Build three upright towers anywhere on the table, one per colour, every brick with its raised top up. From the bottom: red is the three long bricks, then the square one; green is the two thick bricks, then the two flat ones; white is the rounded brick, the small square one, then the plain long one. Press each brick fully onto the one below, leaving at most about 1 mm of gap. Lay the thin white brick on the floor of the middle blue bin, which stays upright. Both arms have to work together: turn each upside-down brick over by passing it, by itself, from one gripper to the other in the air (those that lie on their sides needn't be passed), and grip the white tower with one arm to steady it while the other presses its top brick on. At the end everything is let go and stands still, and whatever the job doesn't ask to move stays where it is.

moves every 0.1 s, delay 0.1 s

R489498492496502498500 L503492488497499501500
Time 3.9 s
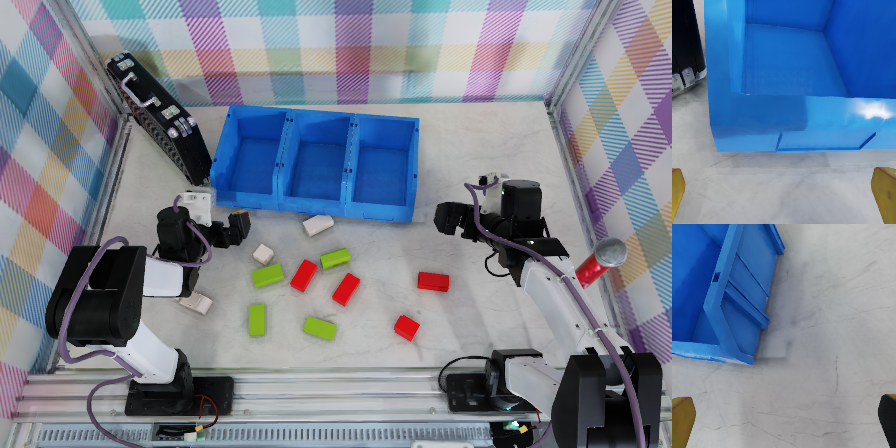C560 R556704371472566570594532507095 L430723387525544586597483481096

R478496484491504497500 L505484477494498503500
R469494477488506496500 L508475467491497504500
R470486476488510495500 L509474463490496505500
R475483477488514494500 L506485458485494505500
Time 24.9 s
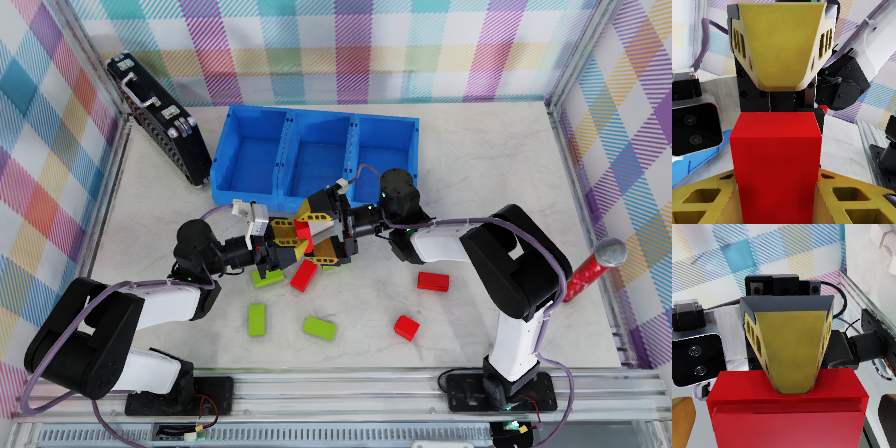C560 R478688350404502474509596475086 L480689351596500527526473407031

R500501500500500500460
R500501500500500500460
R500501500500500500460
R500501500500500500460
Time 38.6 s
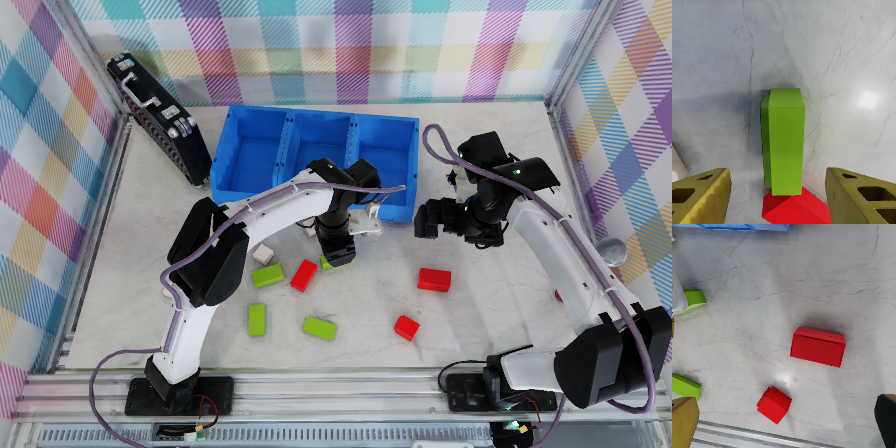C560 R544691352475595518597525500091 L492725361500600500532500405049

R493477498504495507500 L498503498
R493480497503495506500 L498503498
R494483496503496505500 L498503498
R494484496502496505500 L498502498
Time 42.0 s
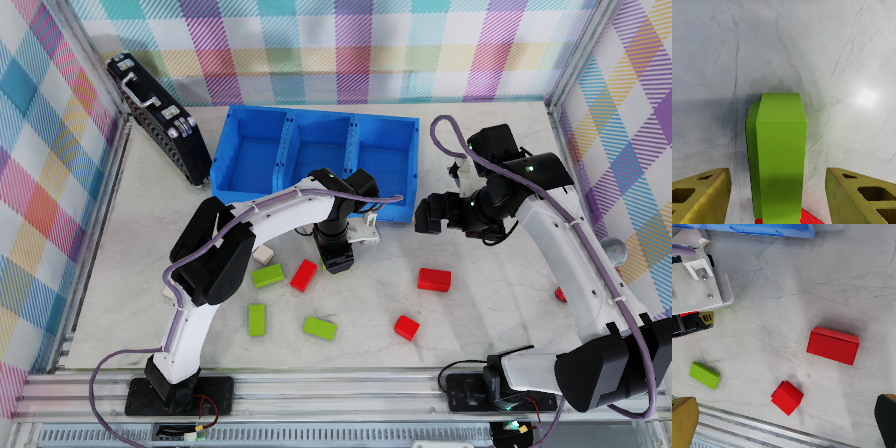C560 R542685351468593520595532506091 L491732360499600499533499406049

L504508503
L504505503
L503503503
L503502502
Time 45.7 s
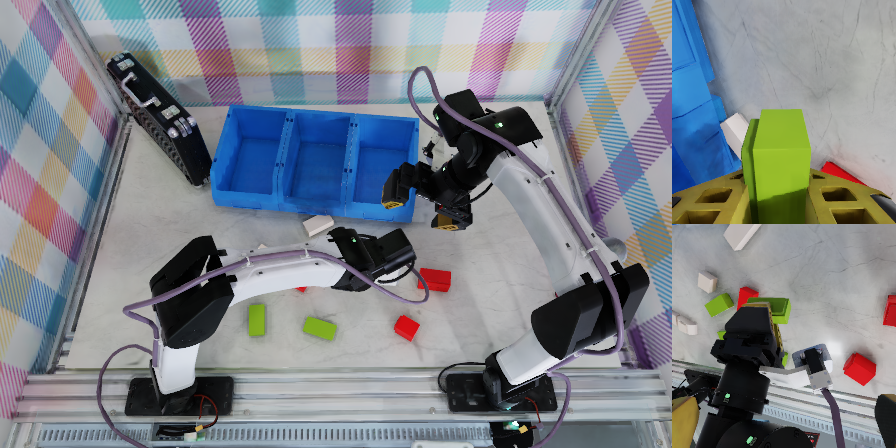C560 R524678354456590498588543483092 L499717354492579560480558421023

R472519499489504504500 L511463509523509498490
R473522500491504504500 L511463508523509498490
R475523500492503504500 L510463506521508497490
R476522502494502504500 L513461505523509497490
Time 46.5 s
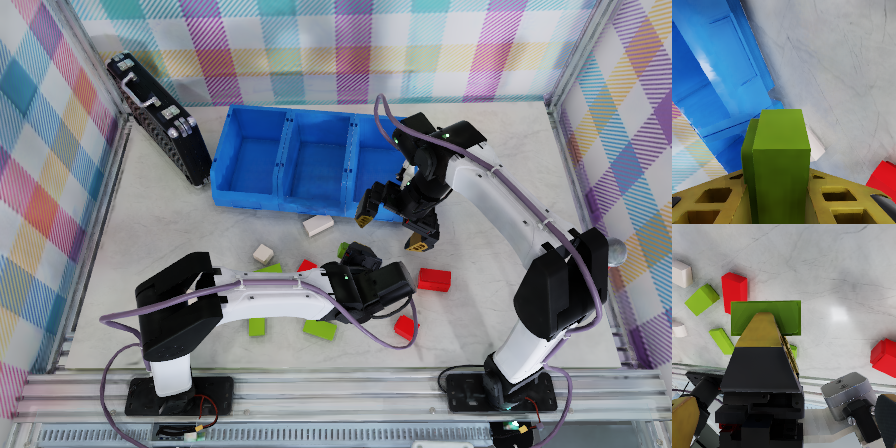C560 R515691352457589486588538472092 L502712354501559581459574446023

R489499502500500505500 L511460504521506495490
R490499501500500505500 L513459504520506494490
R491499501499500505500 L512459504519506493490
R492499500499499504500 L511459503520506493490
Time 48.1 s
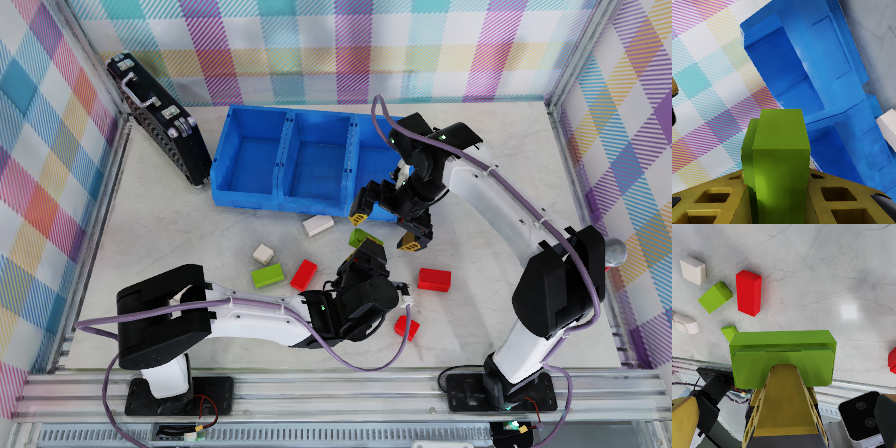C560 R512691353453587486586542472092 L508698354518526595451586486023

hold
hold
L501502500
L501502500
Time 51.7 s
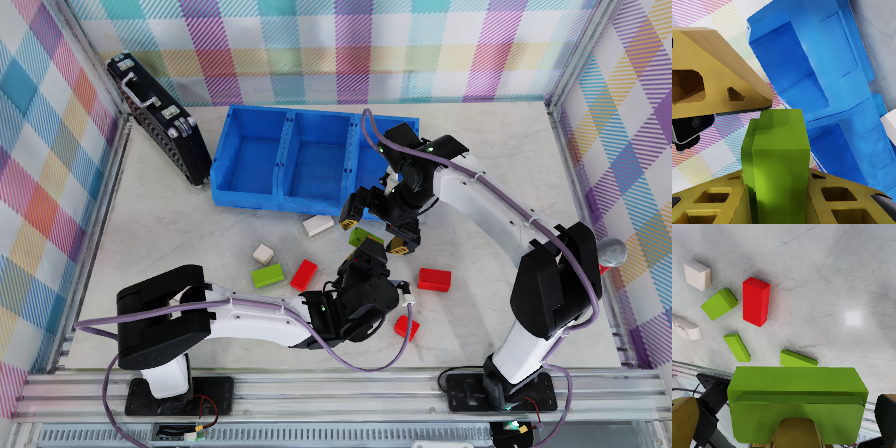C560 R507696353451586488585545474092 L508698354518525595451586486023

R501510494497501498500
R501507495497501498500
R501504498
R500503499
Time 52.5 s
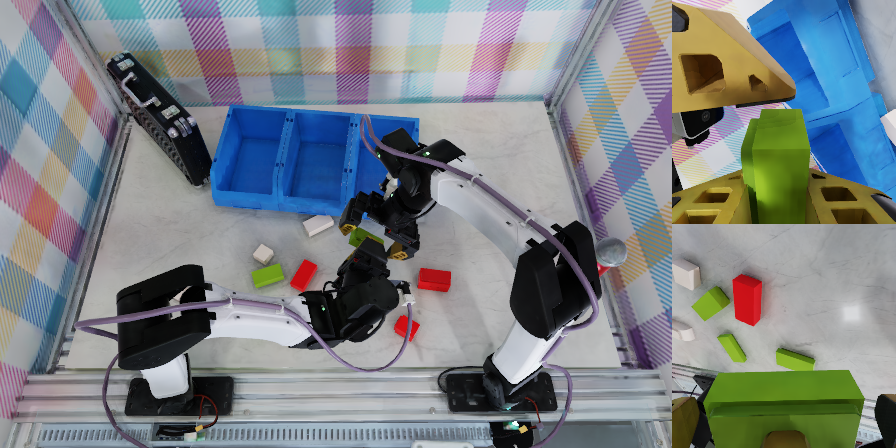C560 R507699352452587486586543472092 L508698354518525595451586486023

hold
R500500500500500500460
R500500500500500500460
R500500500500500500460
R500500500500500500460
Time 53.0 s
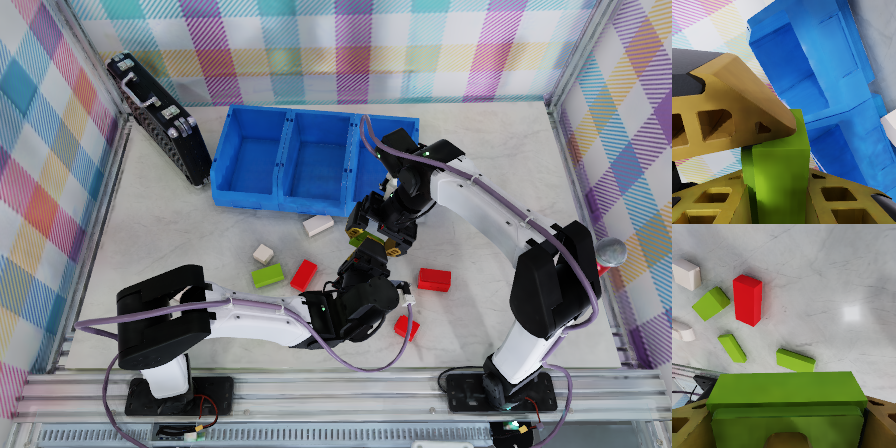C560 R507699352452587486586543472063 L508698354518525595451586486023

R500500500500500500460
R500500500500500500460
L500499501500500500524
L500499501500500500524
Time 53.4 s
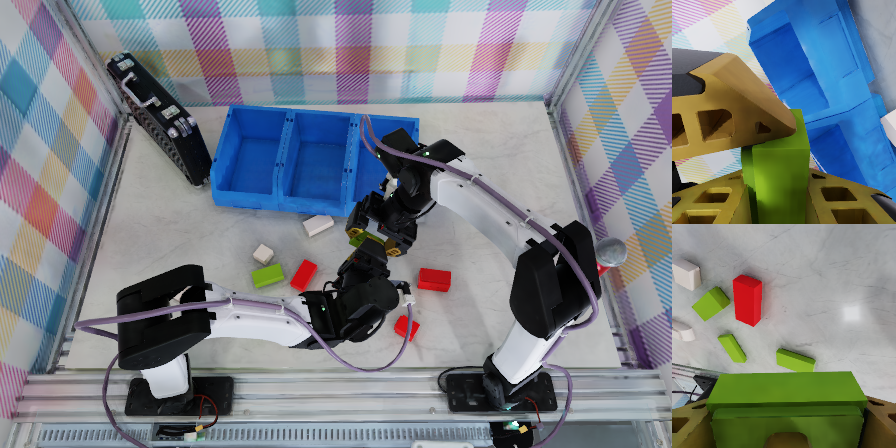C560 R507699352452587486586543472063 L508698354518525595451586486024

L500500500500500500520
hold
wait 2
R501498500 L497498492
R502497500 L496496483
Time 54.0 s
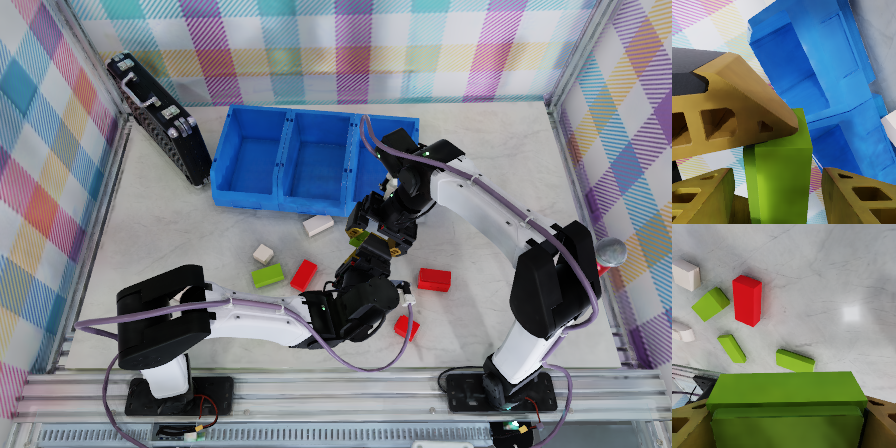C560 R507699352452587486586543472063 L508698354518525595452586486046

R510498502501499499490 L491494476497499500500
R518500505502498497490 L485489473495498500500
R530506507503497494490 L478486483491496500500
R540512508503496492490 L476485493489494499500
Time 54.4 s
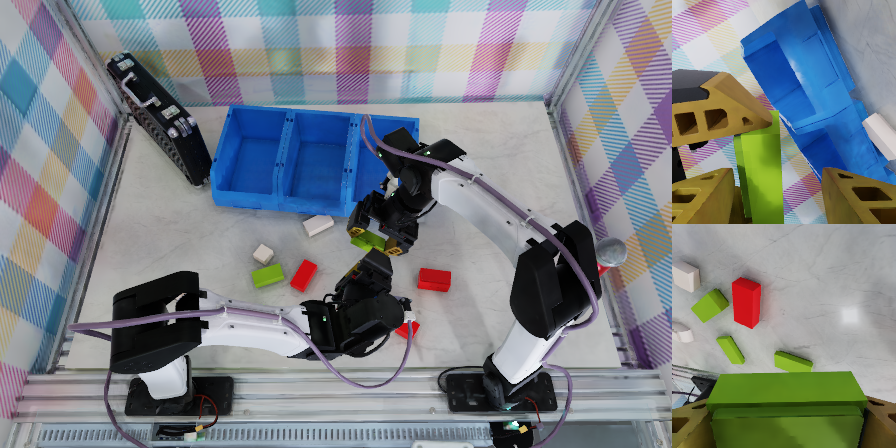C560 R510699354453588488587543474063 L508699346521532593449584483046

R543515505502495490490 L476491498487494500500
R544517503502493489490 L476500500485496502509
R545517503503492489490 L476506501483497503509
R547519503503492489490 L474506504481497503505
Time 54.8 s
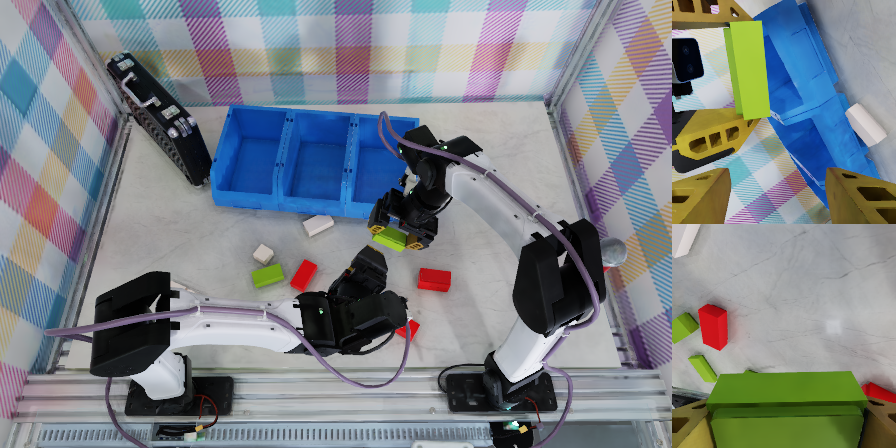C560 R520704357460591491590537477063 L505697344518541589450582472052

R537514500501493491490 L479502504486497502500
R536513501502493491490 L480502502485497501510
R538514502502492491490 L480505501484497501510
R545519503502493489490 L478506503483497501506
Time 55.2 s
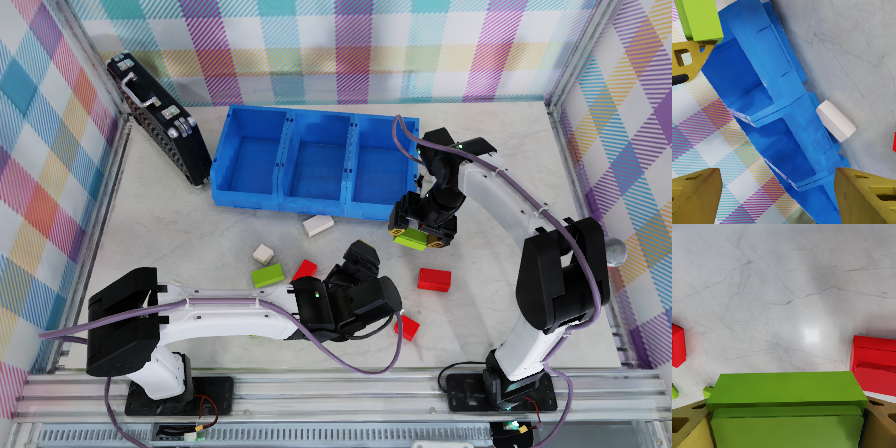C560 R531709359468594492594530482063 L501700346514555582448575459061

R536514503502494491490 L481502502487497500500
R535514505503493491490 L481503501486498500511
R536515508504492491490 L482504501485498500511
R542518510505492490490 L480506503483497500506
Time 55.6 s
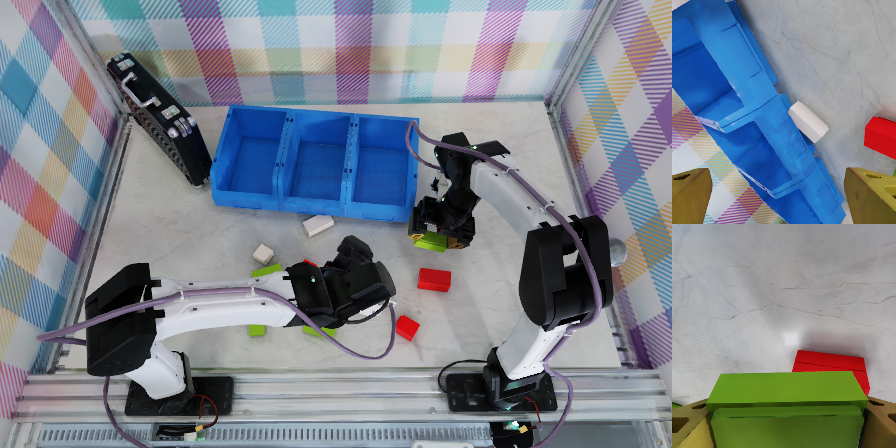C560 R542714360477597492597522487063 L497703346511566574448567447071

R534514509504494492490 L483503501487498500500
R534513510505494492490 L484505499486499500509
R536514511505493491490 L483508498484499500509
R543518512505493490490 L481509501482498500505
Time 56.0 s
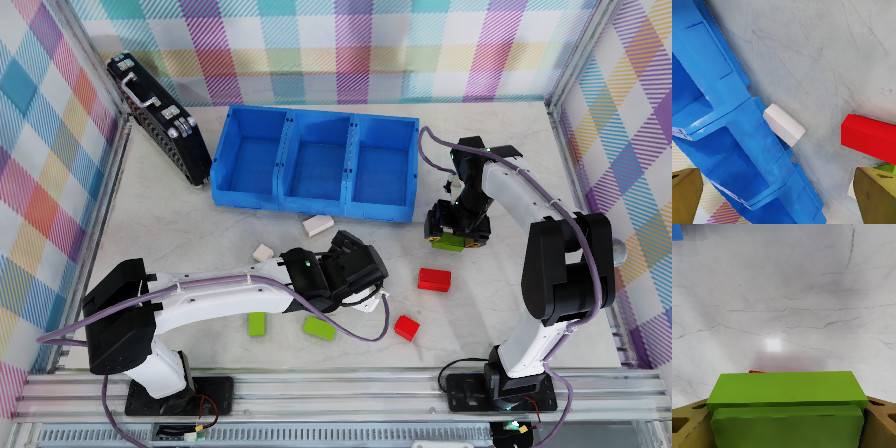C560 R552719363484599494598515491063 L493706348509576564449559437080

R535514509504494492490 L484506500486498500500
R534516510505493492490 L484509498484499501505
R534518511505493491490 L483515497482500502505
R535519511505493491490 L481516499481500503500
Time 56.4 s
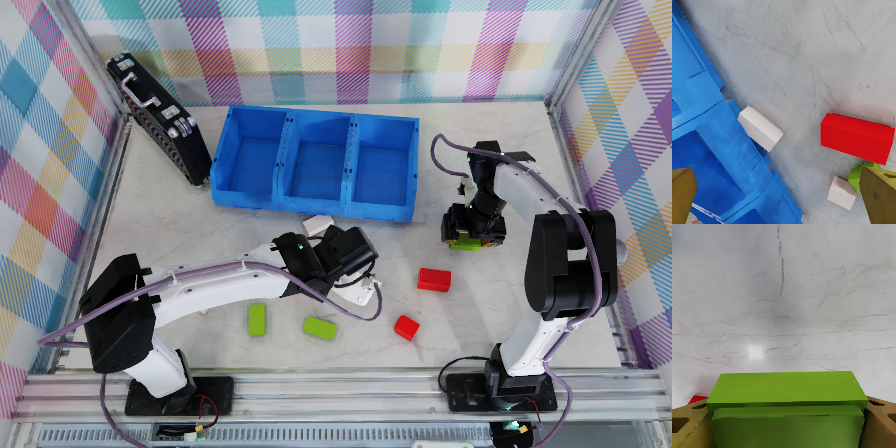C560 R562724365492600497600508496063 L489709349508584553452550428085

R530520510504495492490 L478522499478500504500
R523520509504495494490 L477526496474501505500
R515514508503496496490 L475529496471501505500
R511507506503497497490 L475528494470502505500
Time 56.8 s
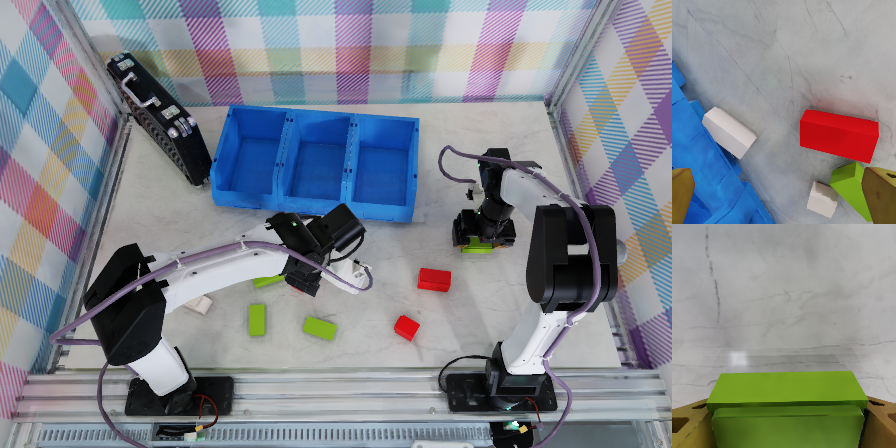C560 R569731366498600498600502499063 L484714352505593538455536418087

R508501505503498497490 L481520490476503503500
R507499503502499498490 L484517488479504503500
R506499502 L486515487481504502500
R506498502 L486516489482503502500
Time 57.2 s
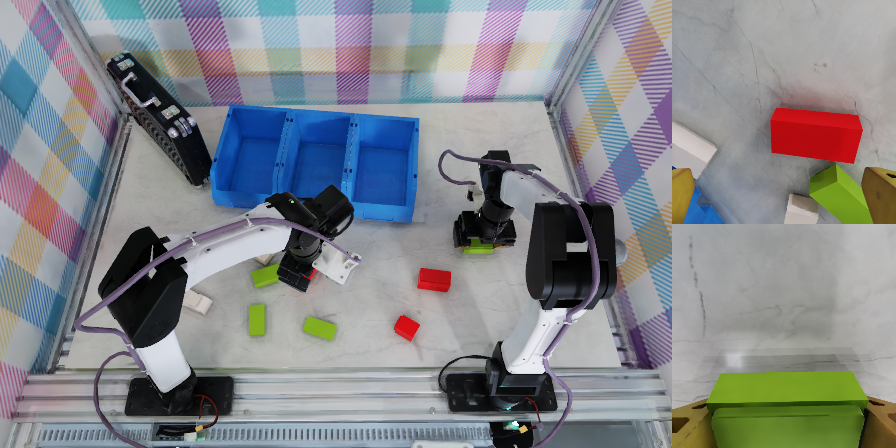C560 R570732367499600500600501501063 L480720353502598519456518412087

R505498501 L485514490484502502500
R504498501 L487512489487503502500
R502498501 L490510489489503502500
R501498501 L491510490491503502500
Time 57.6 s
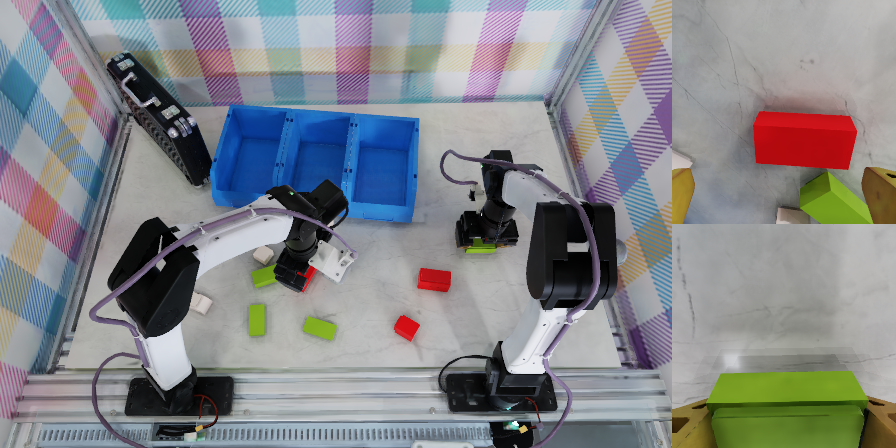C560 R572732367500600500600500501063 L477724353502600509456509411087

R500498501 L491511490491502502500
R500498501 L490511491491502502500
R500498501 L491509491492502501500
L491507492493502501500
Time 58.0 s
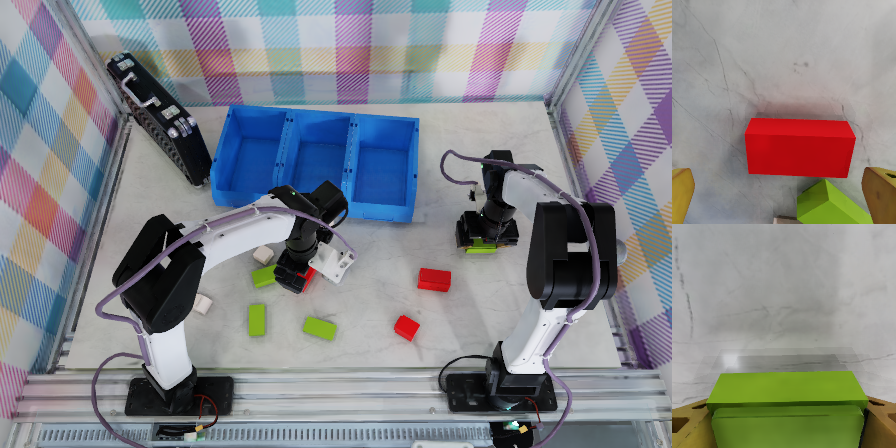C560 R572732367500600500600500501063 L477726353501600506456506411087

L492505491494502501500
L492505491494502501500
L492505491494502501500
L492505491494502501500
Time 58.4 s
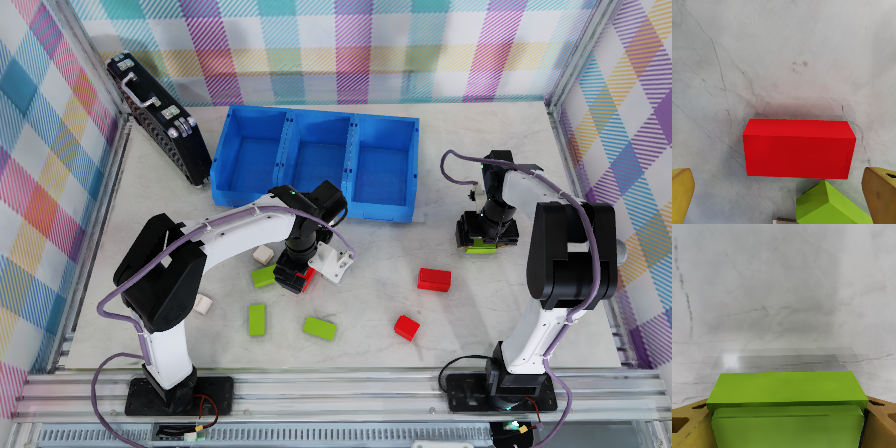C560 R572732367500600500600500501063 L477727353501600505455505411087

L492505492495501502500
L492505492495501502500
L493504492496501502500
L494504493497500502500
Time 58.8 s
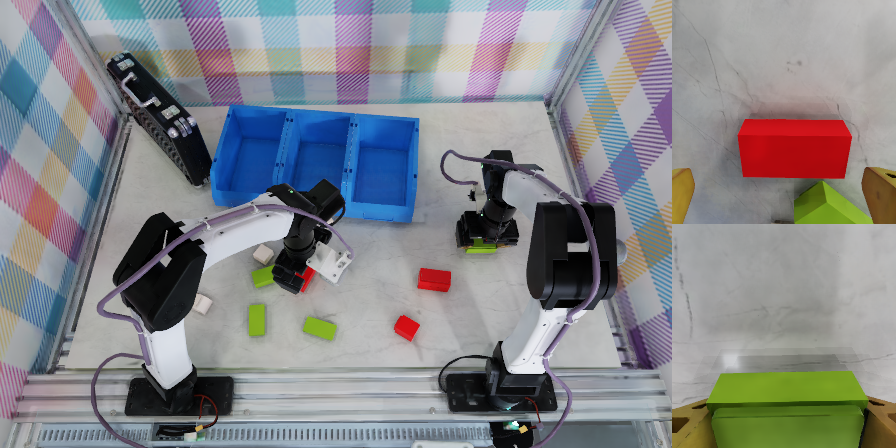C560 R572732367500600500600500501063 L476727352502600502454503411087

L496502495
L499501498
hold
hold
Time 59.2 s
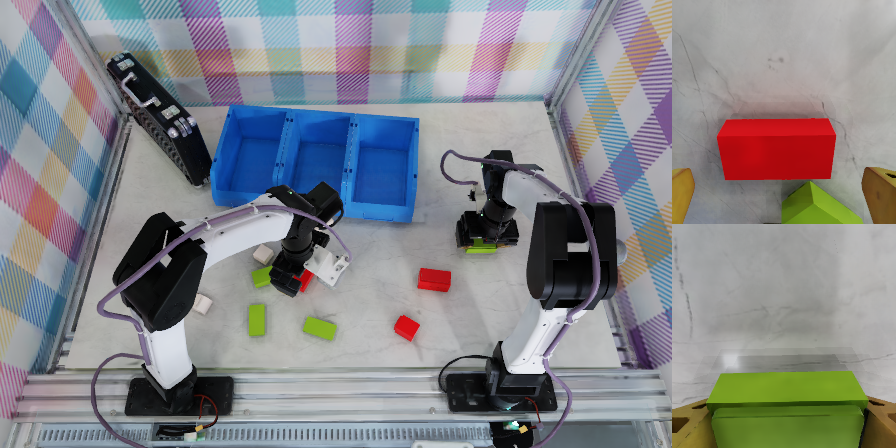C560 R572732367500600500600500501063 L475728350500600500454500411087

hold
R499502501 L500505500
R499506501 L500510501
R499509501 L500513501
R499511501 L503513504
R499514499 L506510508503500498500
R499513497 L508509509504500497500
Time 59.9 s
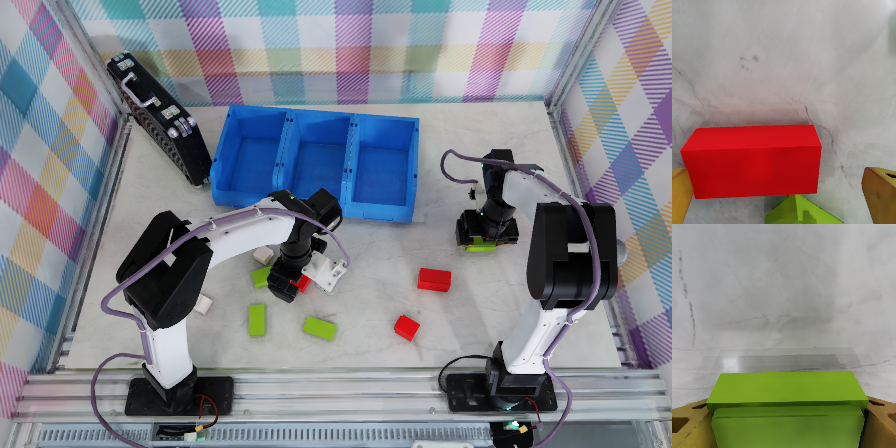C560 R572732369500600502600500501063 L473732348497600497454496411087

R499513495 L507509509504499497500
R499512494 L506509509504499497500
R499512494497500500490 L507507509504499497500
R499512493497500500490 L507504509504500497500
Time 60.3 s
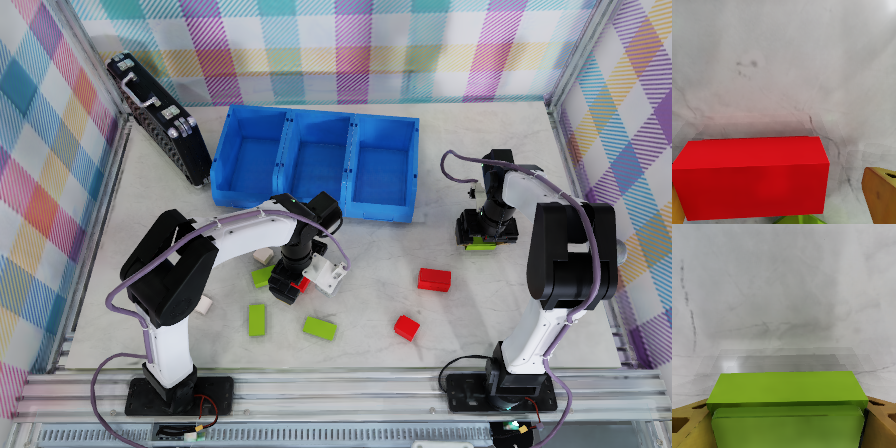C560 R572732369500600504600500501063 L473734348497600497454496411087

R499512493497500500490 L507502509504500497500
R499510494497500500490 L506501509504500497500
R499508497 L506501508503499497500
R499506499 L505501508503499497500
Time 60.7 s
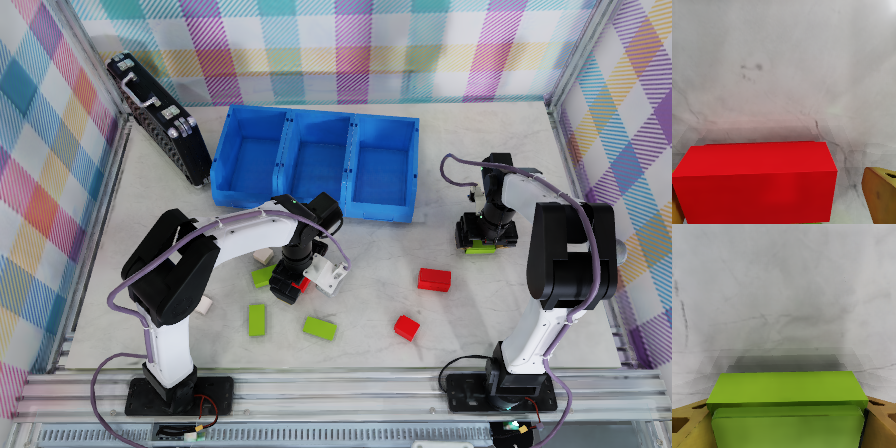C560 R572734368500600502600500501063 L474735349498600498454497411087

R499504499 L504500506503499498500
R499502499 L503500505
L502500503
L500499502
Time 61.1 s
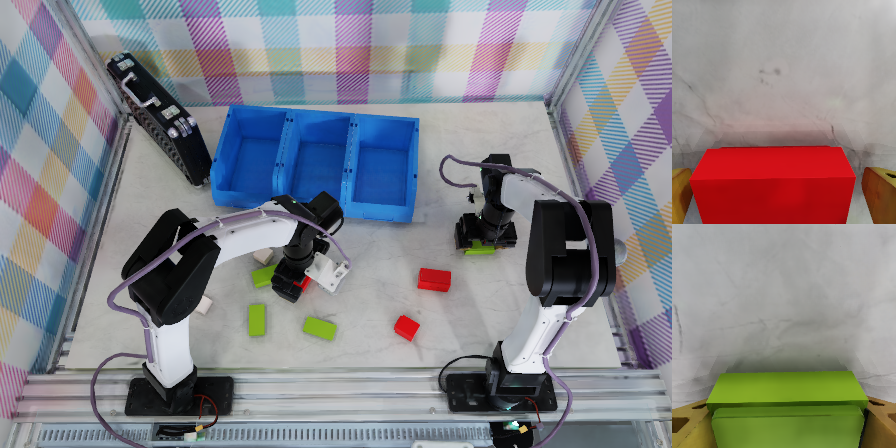C560 R572735368500600501600500501063 L475735350500600500454500411087

hold
hold
hold
R500501499499500500530 L499499500500500500460
R500501499499500500530 L499499500500500500460
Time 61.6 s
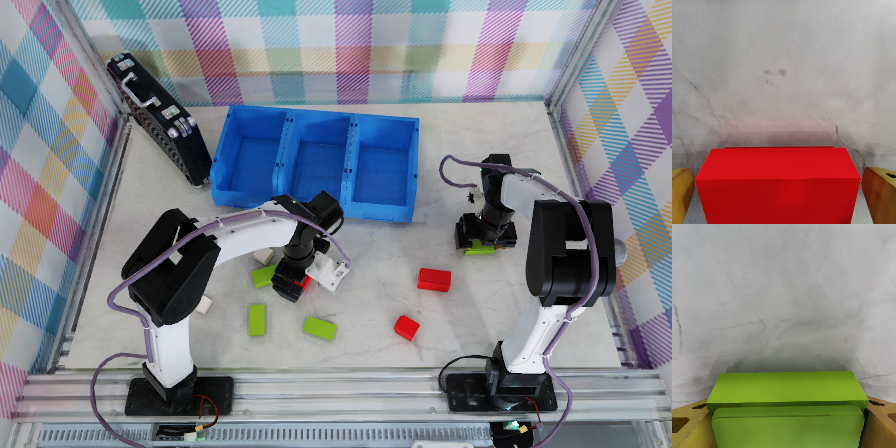C560 R572735368500600501600500501064 L475735351500600500454500411078

R500500499499500500526 L499499500500500500460
L500499500500500500460
R500498500 L500499500500500500460
R500498500 L500499500500500500460
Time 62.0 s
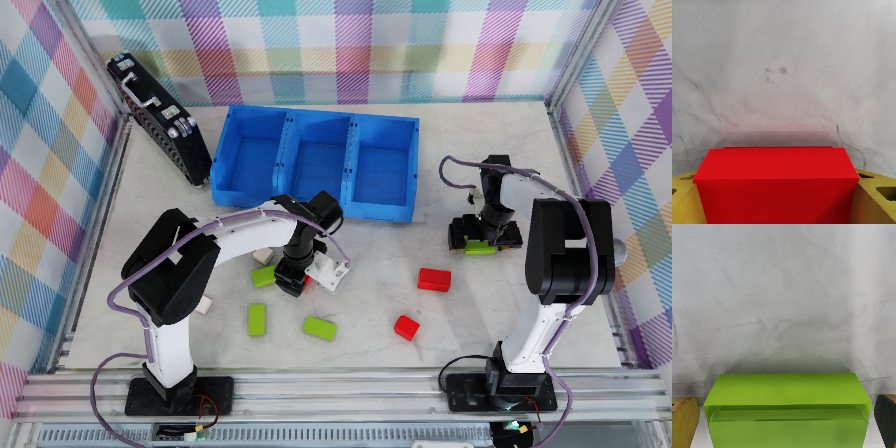C560 R572736368500600500600500501091 L475735351500600500454500411063

R500498500
R500490500 L500491500
R500483500 L500482500
R498471499502500501500 L500469499500500498490
R496459501503501502500 L501457500501500495490
R487454502509502506500 L504452502503499487490
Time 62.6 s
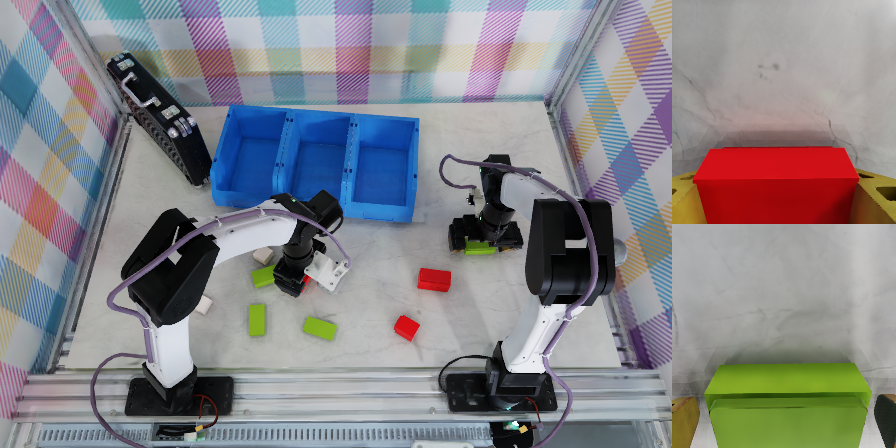C560 R572734367500600499600500501091 L474733350500600499455499411063

R479455501513503511500 L505454501504499480490
R469464496515504516500 L506461498504499475490
R461474492515504521500 L507470495503500473490
R456480493515503524500 L512474498504501471490
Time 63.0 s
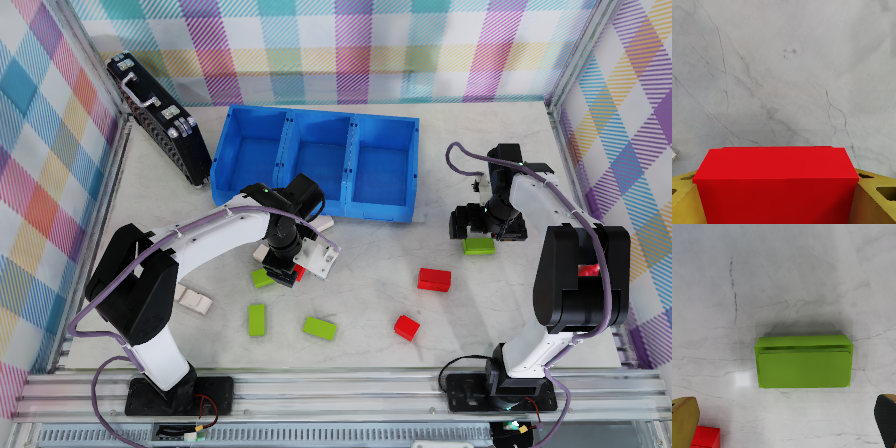C560 R568722366494599511600507498091 L473722351515599504460510409063

R454479501518502526500 L517472502506501469490
R452476507520501528493 L520469505508501467490
R451473509521499529493 L521467506509502466490
R451471509520498530490 L521465506510502465490
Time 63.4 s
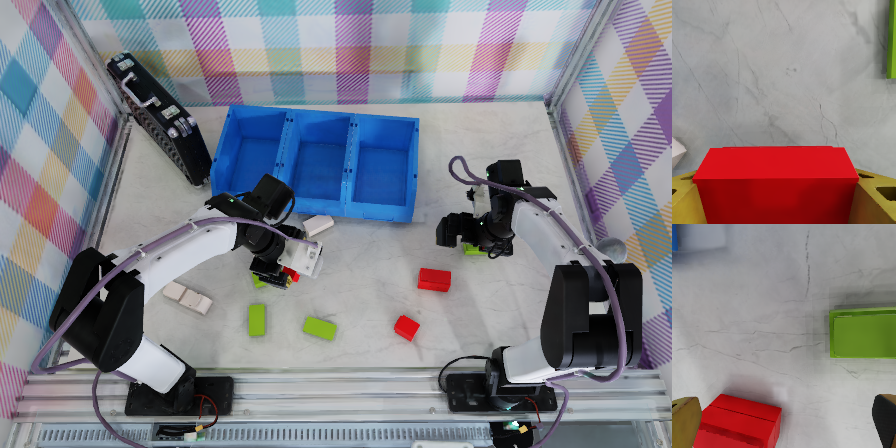C560 R556719362472593524595530496085 L472717349541591507469521407063

R451469509520496530494 L521464507510502465490
R450468508519494531492 L520462506511502465490
R450466507519493531495 L520460507511501464490
R450464507518491531492 L520458507511501464490
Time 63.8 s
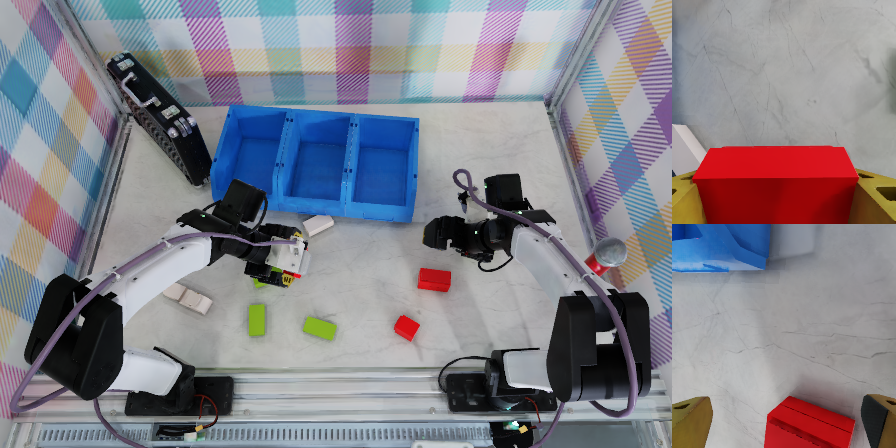C560 R546716361453582533587550500076 L474713349561578512478532408063

R450462506518489532494 L519456507511501464490
R450460505518487532493 L519454507512501464490
R451459503517485531495 L517452507512500464490
R451456502517483530494 L516450507513500464490
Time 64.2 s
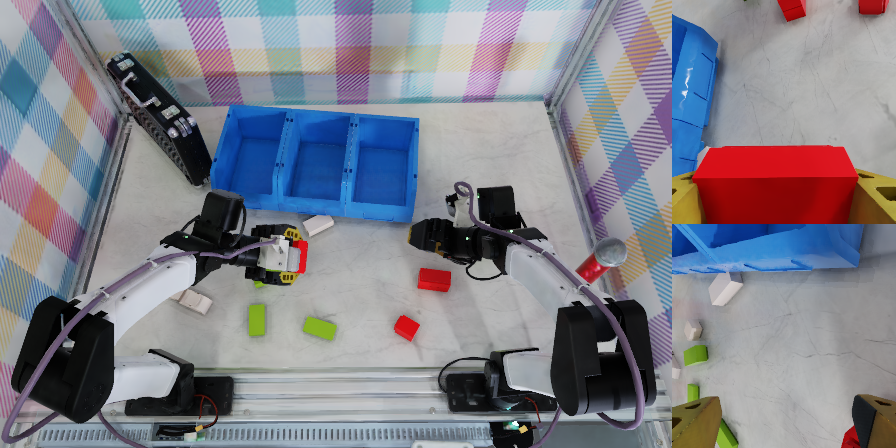C560 R534713360432564536571570510067 L476708350580557518493540408063

R451455501517481530500 L514447507514500463490
R452459499515479529500 L513445506514500464490
R453462496513478528500 L511442505515501464490
R455460494513476526500 L510443505516501467490
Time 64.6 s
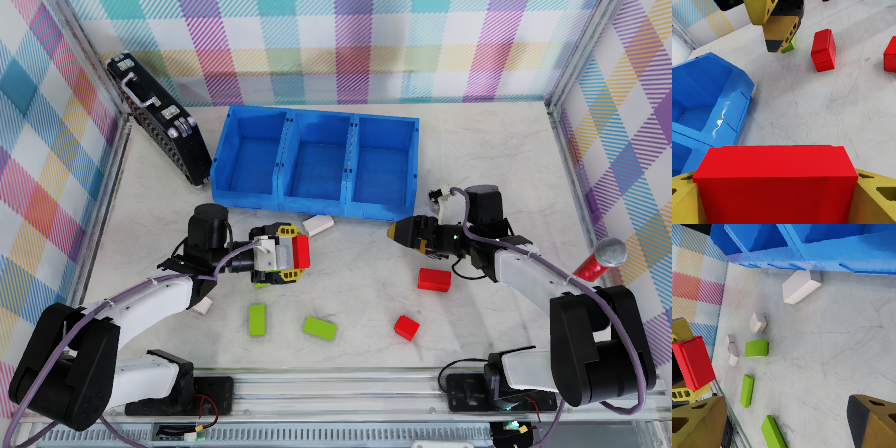C560 R521706360414542529549584523063 L478703350592532525510542410063

R456458492514475525500 L508448504515501471490
R457458490514473524500 L506455502514501479490
R457456490515472523500 L504459500514502485490
R458453491516471522500 L503466498512502490490
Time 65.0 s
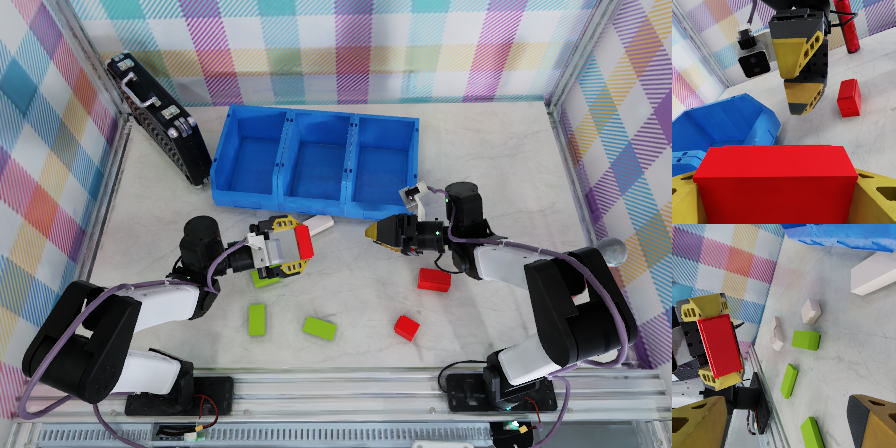C560 R508703358404524512526591531063 L479696352595510529522543412063

R460451492517471520500 L502477497509503493490
R472457492516477516500 L502483497507502495490
R477464490515481513500 L502486497506502496490
R480470489513484511500 L501489498505502497490
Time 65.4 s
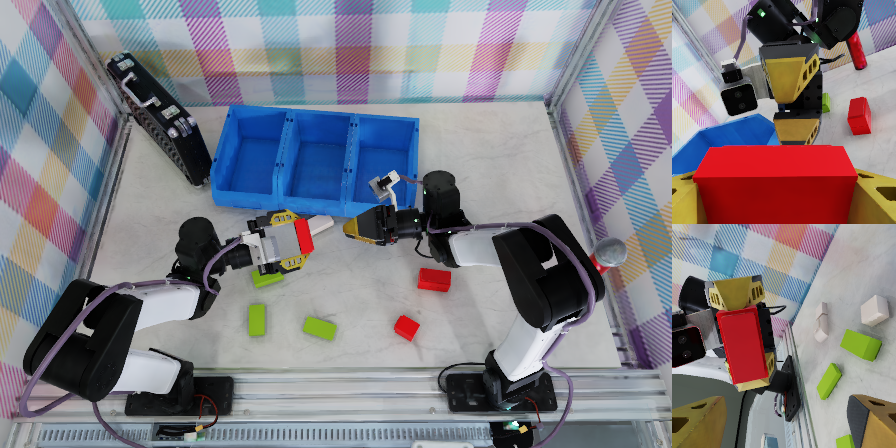C560 R497695357401508491504592540063 L480690352596502528524546415063

R479474491511485509500 L501492498504501498490
R481477492511486508500 L501495499
R488479494510490507500
R490482494510492506500
